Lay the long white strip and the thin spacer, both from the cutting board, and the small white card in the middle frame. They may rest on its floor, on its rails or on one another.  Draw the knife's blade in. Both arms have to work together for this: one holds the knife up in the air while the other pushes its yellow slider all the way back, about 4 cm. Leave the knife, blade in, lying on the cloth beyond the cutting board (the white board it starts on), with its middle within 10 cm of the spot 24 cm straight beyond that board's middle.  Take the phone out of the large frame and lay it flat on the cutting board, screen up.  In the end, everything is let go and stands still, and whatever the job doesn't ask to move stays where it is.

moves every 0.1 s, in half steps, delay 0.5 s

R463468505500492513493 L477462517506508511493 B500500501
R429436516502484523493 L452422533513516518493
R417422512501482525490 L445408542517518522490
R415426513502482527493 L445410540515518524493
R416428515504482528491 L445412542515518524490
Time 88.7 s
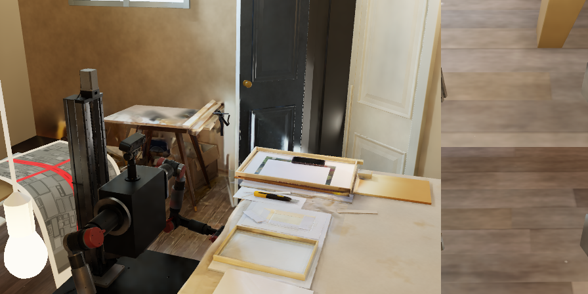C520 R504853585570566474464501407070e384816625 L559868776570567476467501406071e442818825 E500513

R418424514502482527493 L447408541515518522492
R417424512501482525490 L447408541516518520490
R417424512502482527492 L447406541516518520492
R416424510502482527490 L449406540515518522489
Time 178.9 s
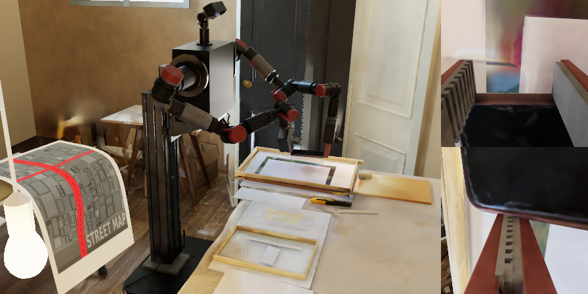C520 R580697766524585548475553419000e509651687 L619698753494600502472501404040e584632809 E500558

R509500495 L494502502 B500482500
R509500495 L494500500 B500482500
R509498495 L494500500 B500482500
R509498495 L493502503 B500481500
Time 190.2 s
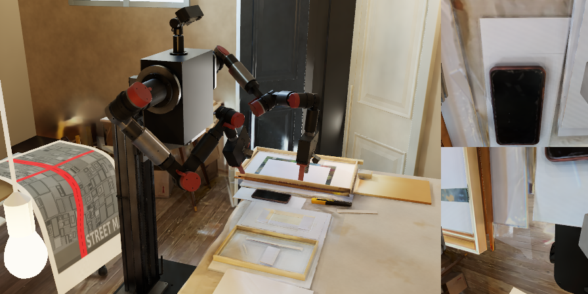C520 R525686697532584543465553422069e467668623 L579688673493600505461501408070e552627731 E500558

hold
hold
hold
hold
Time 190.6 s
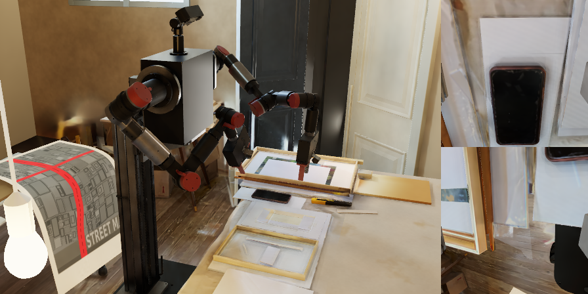C520 R525686697532584543465553422069e467668623 L579688673493600505461501408070e552627731 E500558

done
